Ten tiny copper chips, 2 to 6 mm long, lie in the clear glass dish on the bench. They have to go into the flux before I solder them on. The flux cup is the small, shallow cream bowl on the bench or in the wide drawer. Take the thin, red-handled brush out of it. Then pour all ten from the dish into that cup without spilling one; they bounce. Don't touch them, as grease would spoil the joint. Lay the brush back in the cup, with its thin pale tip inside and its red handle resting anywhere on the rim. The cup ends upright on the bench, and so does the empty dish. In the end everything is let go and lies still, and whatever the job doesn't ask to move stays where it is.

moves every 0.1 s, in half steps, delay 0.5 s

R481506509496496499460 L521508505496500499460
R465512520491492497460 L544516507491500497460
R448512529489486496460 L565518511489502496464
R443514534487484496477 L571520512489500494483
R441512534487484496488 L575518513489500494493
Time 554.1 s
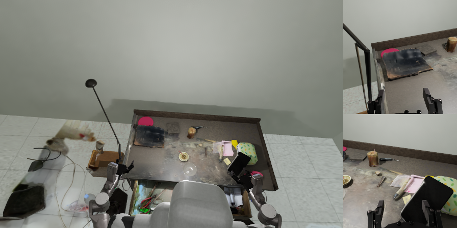C551 R605760353477529593597500524070e592737217 L440755366530524592595504468071e439736225

R441512536487486496500 L577520511489502494500
R441512536487484496500 L575518512489502494500
R439512537487484496500 L575520510486500492500
R462508525493490497500 L550510508493500495500
R460506525493490497500 L552510507493502495500
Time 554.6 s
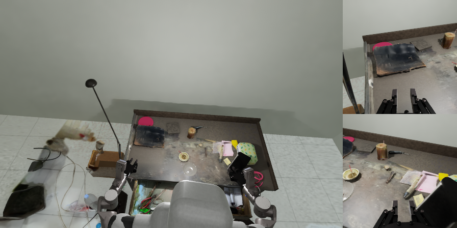C551 R594765359468540586594501534017e597740223 L453762368530533589595498469023e441738227

R452516528487486496500 L560520506487500494500
R441514536487484496500 L574522508485502493500
R464506526493490497500 L550510506491502495500e504512522
R460506525491488497500 L550510506491500495500e504512522
R450516529487486494500 L559520502487500494500
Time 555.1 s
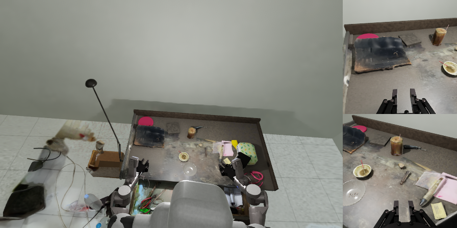C551 R582769366461550577590503544017e604743235 L468767370532541586595491469023e445742231

R441514536487484494500 L577522501485502493500
R462506527491490497500 L549514502489500496500
R462506527491490497500 L551512501489500494500
R452514530487486496500 L559522500485500493500e516516532
R441514536487484496500 L575524499480502491500e519518539
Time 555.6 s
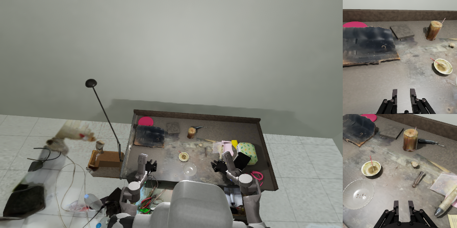C551 R569773372455560566585505553017e607746249 L482772370534549580594483470023e449746237

R464506526493490497500 L549514500489502496500
R460506525491490497500 L550512497489500494500
R450514531487486496500 L559522492481500493500
R439514537485484496500 L576524491478502492500e535512537
R462506527491490497500 L550512497487500494500e505508530
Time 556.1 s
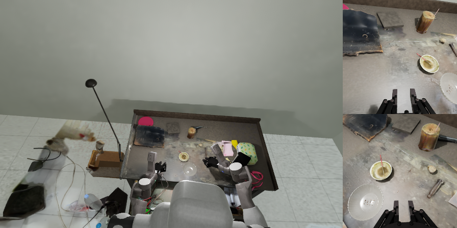C551 R558777379450568554578509561017e608746266 L496778370537559572593474474023e456750243

R460506527491490497500 L546514494487502494500
R449516531487486496500 L553522489481500493500
R437514537485484496500 L567524487478500492500
R444512538487486496500 L555514489483500493500e528502524
R453510532489488496500 L537510492489500494500e503504520
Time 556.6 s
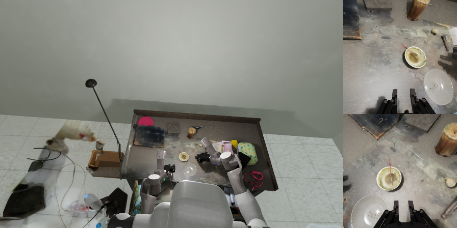C551 R547780385447574541572514568017e605744283 L510783368540566564591466478023e464752249

R460508527491490495500 L522508496493502497500
R467504522493492497500 L517508495493500497500
R474504517496494499500 L514504498
R480504514496494499500 L508502499e480506514
R482504511496496499500 Le469508518
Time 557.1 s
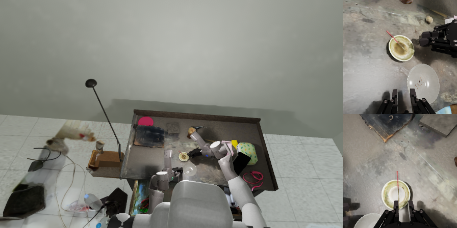C551 R534785392445580525564520574017e599739299 L522788365544572553589458484023e471753254

R484502511496496499500
R485502509
R487502508498496498500 Le476504516
R487502506 Le467506520
R489500506498498500500 L496500503
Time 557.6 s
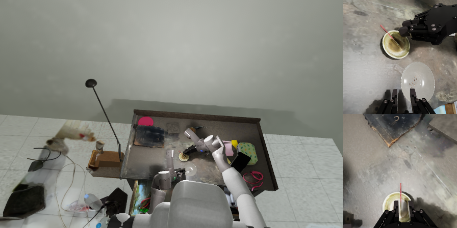C551 R528787396445582519561523576017e594734309 L524789364545573551588456486023e470753256

R492500503
R496500503
hold
hold
hold
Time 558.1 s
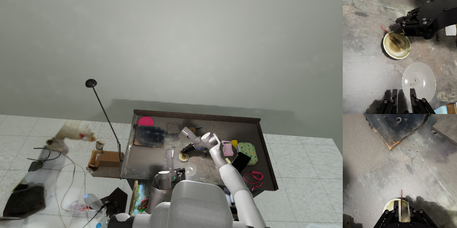C551 R525788398445582515559525577017e591732312 L524789364545573551589456485023e465754258

hold
hold
hold
hold
R492510501 L505514507
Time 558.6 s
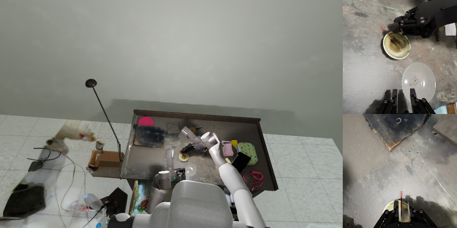C551 R525788398445582515559525577017e590731313 L524789364545573551589456485023e464754258

R486520502 L510524512
R484522503 L510524512
R488520502 L508518511e469504532
R490516504 L508514509e459504535
R492514503 L502514510
R494508503 L505508505
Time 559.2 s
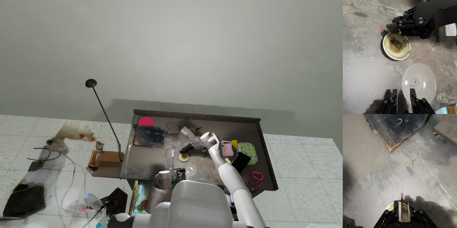C551 R523789398445582515558525577017e588731313 L525791365545573551589456486023e463754260

R496508503 L505508505
R496508503 L505508505e474500527
R494510503 L505510507e469498532
R494508503 L501508508
R498504502500500498493 L503504504498502500487
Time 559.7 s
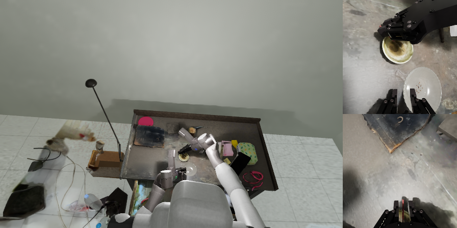C551 R521793398445582515558525577017e585731314 L527795368545573551589456486023e458755266

R500500502500500498493e507494505 L502500500498502500487
R502500502500500500495 L500500500500500500491
R506502501 L500498500
R506502501
hold
